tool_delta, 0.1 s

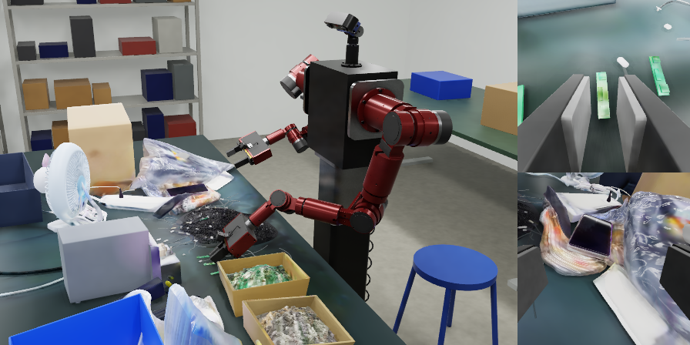R -106 748 2214, -87 39 -30, -42 -29 86, 78. L -138 858 1570, -73 67 -13, -17 0 99, 17. Camera 884, 0 34 94, 100 0 0

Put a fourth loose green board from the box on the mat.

L500500500500500500505
